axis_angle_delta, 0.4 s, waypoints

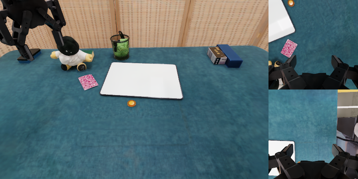R 337 -255 310, 2 1 -100, -100 0 -2, 85. L 424 223 210, -1 1 -100, -92 40 1, 78. Camera 107 -14 368, 75 5 -66, 6 -100 -1

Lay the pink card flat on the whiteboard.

left position: 12.4 -1.7 -13.8; rotation: -0.01 -0.01 -1.00 25.7; gripper: 7.8
